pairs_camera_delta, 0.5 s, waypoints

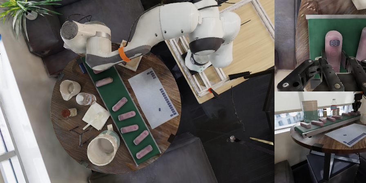R -239 -189 916, 1 7 100, 47 88 -7, 30. Camera 963, 0 -8 -100

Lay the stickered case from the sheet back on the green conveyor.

position x=-1 y=+0 z=+2 rotation rx=-0.2 ry=+0.0 rz=+0.0 grip=+14
